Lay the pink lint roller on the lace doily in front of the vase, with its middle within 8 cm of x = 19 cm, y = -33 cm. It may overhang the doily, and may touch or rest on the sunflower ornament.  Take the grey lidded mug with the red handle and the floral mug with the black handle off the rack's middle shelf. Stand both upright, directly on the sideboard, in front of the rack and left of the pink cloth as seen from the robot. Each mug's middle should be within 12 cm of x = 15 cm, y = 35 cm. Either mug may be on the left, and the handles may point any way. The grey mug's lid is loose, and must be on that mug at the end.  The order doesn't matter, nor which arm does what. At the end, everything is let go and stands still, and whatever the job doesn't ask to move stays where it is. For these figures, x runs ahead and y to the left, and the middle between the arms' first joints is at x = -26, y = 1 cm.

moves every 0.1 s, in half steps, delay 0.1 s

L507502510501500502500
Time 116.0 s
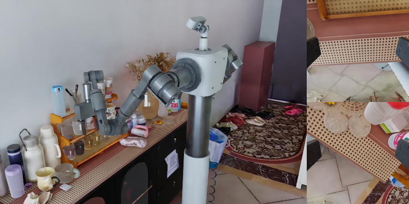C520 R547682793477596513494485599094e606669789 L411682630502600498561500580094e441660594

R504500502 L515504524502500503500
R504500502 L530508550505498507488
L544512569508496511488
L556514588509496513484e538522532
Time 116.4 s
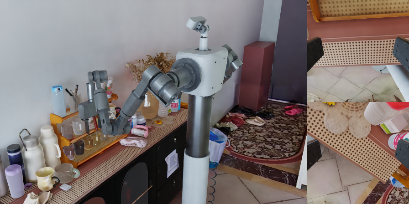C520 R547682793477596513494485599094e606669789 L415683637498600500559501581085e445662598

L563516602512496513487e543522536
L567518604513498515482
L569520603513496518485
L568520602516494526488
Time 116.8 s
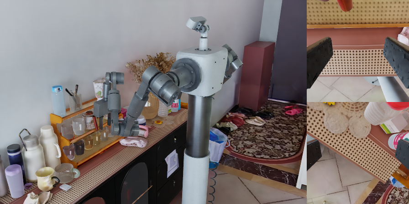C520 R547682793477596513494485599094e606669789 L427687659487599508555501583060e455667606

L566522600520492532491
L562516586525488539500
L558508574526486543500
L546498554524490547500
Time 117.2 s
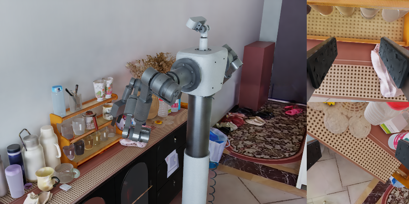C520 R547682793477596513494485599094e606669789 L442690681455587522546501589051e472676608

L535490539522492548500
L529486531522492548500e643558474
L526488523521492547500e675560456
L528488522521492547500
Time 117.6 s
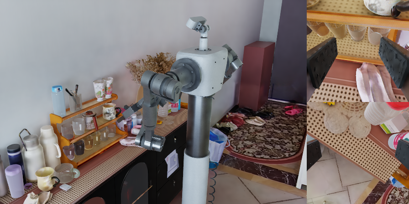C520 R547682793477596513494485599094e606669789 L448688689426559531540502592051e492685603

L529488524519492548500
L529484526520492549500e578512471
L529482526520492549500e554506486
L526480523516492543500
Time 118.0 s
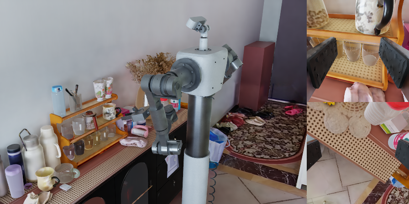C520 R547682793477596513494485599094e606669789 L452686693409527532533502594051e509689597

L523480523514494537500
L516484516509496526500e527496510
L510488510506498515500e541498503
L508494504505500507500
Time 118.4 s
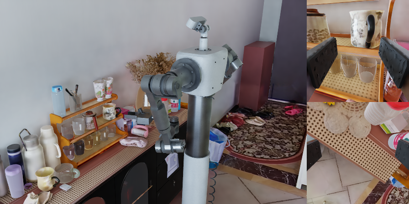C520 R547682793477596513494485599094e606669789 L455682697404502529529501596051e513689599

L504496502
hold
L503496500
L503496500
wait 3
L490498510
L480498520
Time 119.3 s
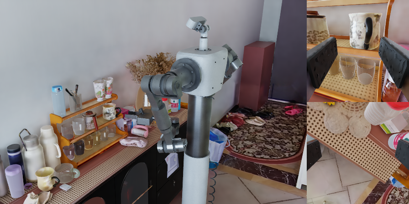C520 R547682793477596513494485599094e606669789 L456682698404500529529500596051e516688600

L460496533500498500490e502488530
L443494543500498500490e491484543
L444494535500498500488
L449496524500498500490
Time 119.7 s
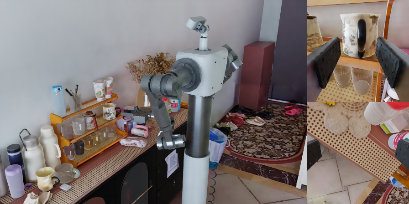C520 R547682793477596513494485599094e606669789 L445681705404500528528501596036e513686606

L460498516
L473498510
L488498504500500500467
L498498501500500500467
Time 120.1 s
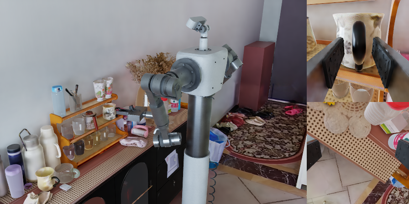C520 R547682793477596513494485599094e606669789 L439681708404500527527501596023e510685609

L500500500500500500487
L500500500500500500488
L500500500500500500488
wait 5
L500492500
L500484500
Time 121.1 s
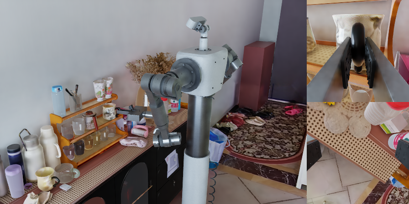C520 R547682793477596513494485599094e606669789 L439681708404500528528500596013e509685609

L500478500
L500470500
L500474500
L500480500
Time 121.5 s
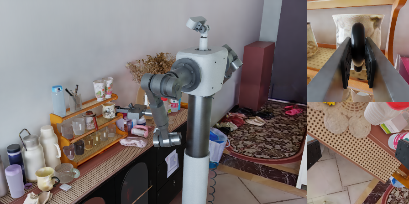C520 R547682793477596513494485599094e606669789 L439677707404501527527501596013e510685609

L500490500
hold
hold
hold
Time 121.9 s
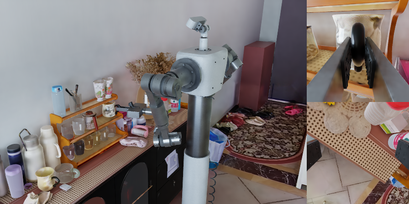C520 R547682793477596513494485599094e606669789 L439676707404501527527501596013e510685609

L510498493
L520496486
L531498478
L539500472
L541502468
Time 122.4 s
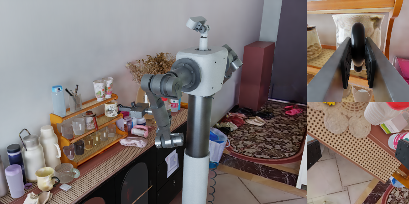C520 R547682793477596513494485599094e606669789 L445674704404501528528500596013e514686606

L541502468
L554498454500504500490
L563496440
L554492410500506500490e558520402
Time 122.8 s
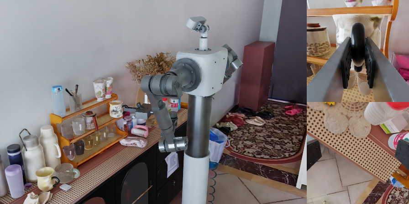C520 R547682793477596513494485599094e606669789 L454673696404500529529500596013e519689598

L546490386500508500490e560520371
Re500500500 L527500431e515512425
Re500500500 L508506484e479506488
Re500500500 Le466504507
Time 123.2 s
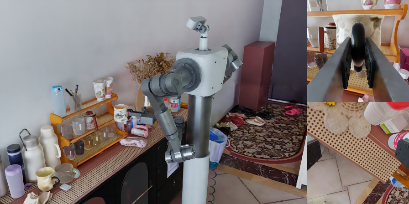C520 R547682793477596513494485599094e606669789 L462673680405501533533501595013e526692580

hold
hold
hold
hold
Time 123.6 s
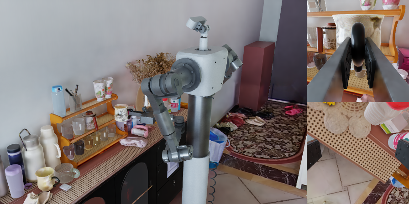C520 R547682793477596513494485599094e606669789 L463673680406501533533500594013e522692581

hold
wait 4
L495502489
L489504478
L477510455499502498490e517504438
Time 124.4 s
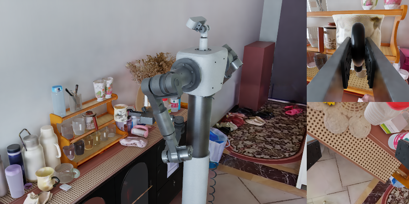C520 R547682793477596513494485599094e606669789 L462673678405500533533500595013e522693578

L468516434499504498490e518502408
L462528409500506500490
L455534392500506500490
L451536387498506501490e472482358
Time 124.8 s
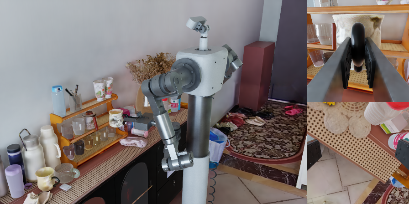C520 R547682793477596513494485599094e606669789 L453678659407501536536500593013e519692555

L453540386498506501490e480470355
L456546384497506500490
L460548389497508500490
L463562396498508501490
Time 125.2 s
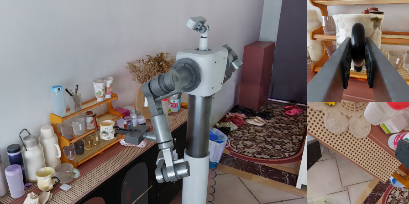C520 R547682793477596513494485599094e606669789 L444686637408501540540500592013e512686529

L465574402498506501490e452442402
L476590436e478468452
L488602467
L495584486
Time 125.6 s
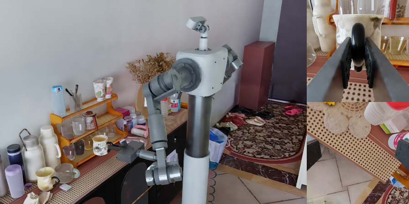C520 R547682793477596513494485599094e606669789 L438707619410502544544501590013e502678513

L498560497
L500538500
L500522500
L497518500
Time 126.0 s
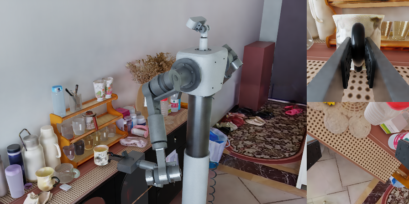C520 R547682793477596513494485599094e606669789 L438717619410502543543501590013e502679516

L497516500
L500508500
hold
hold
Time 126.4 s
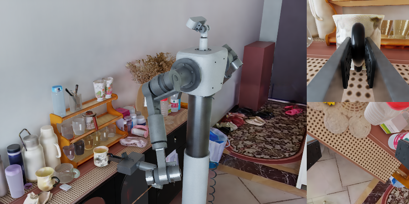C520 R547682793477596513494485599094e606669789 L437718619410501543543501590013e502680517

hold
L500500500500500500527
L500500500500500500527
L500500500500500500514
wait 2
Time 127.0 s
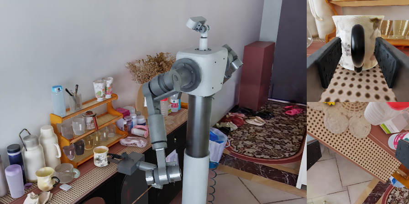C520 R547682793477596513494485599094e606669789 L437718619410501543543500590039e503680516

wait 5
L507490495
L514482492
L531458488
L544436486
L523418515
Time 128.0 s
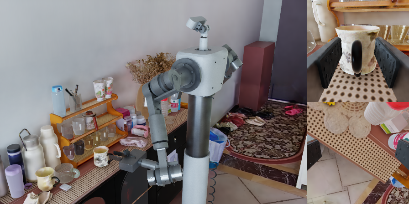C520 R547682793477596513494485599094e606669789 L441711618410500543543500590039e504679515

L499406547
L478412570
L462426581
L449440590505512497506
